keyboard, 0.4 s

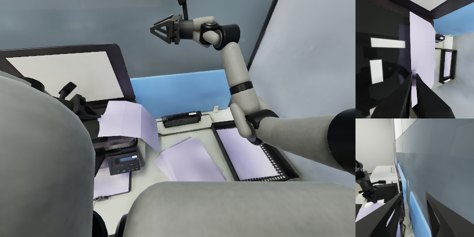R -80 99 538, -99 -1 15, 15 -6 99, 44. L -307 337 336, 45 78 44, 81 -56 16, 8. Base. Camera 636, 0 72 69, 100 0 0

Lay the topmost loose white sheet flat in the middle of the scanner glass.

L> a45 f7 s9 k1 j4 x8
